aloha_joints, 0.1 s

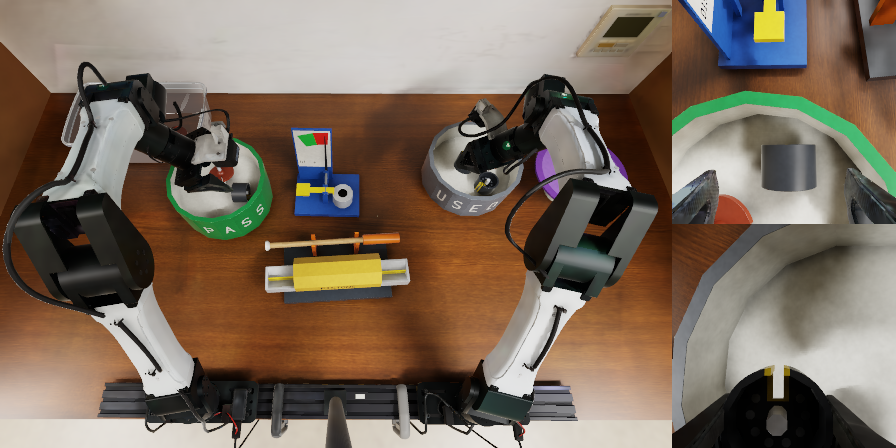R joints -13 131 112 -62 -26 -35, 485 -287 102, 23 40 -88, 45 -85 -27, 44. L joints 9 122 108 -78 34 101, 416 224 156, 6 -57 -82, -100 0 -7, 62. Camera 43 1 785, 39 1 -92, 1 -100 0
[0.165, 2.126, 1.884, -1.357, 0.595, 1.757, 0.67, -0.233, 2.284, 1.948, -1.089, -0.454, -0.618, 0.47]

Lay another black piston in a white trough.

[0.165, 2.126, 1.884, -1.357, 0.595, 1.757, 0.67, -0.207, 2.191, 1.920, -1.183, -0.446, -0.394, 0.36]
